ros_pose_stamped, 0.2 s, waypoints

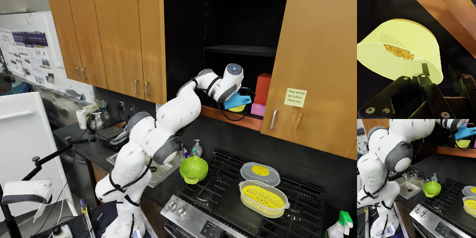R 666 18 732, 50 49 -71, -83 51 -24, 33. Camera -210 -722 1145, 52 74 -42, 82 -58 0
pose: {position: {x: 0.6659, y: 0.0183, z: 0.7319}, orientation: {x: -0.491, y: 0.784, z: 0.080, w: 0.371}}
gripper: {position: 0.0329}

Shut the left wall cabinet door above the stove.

pose: {position: {x: 0.6510, y: 0.0068, z: 0.7633}, orientation: {x: -0.484, y: 0.788, z: 0.086, w: 0.371}}
gripper: {position: 0.0000}
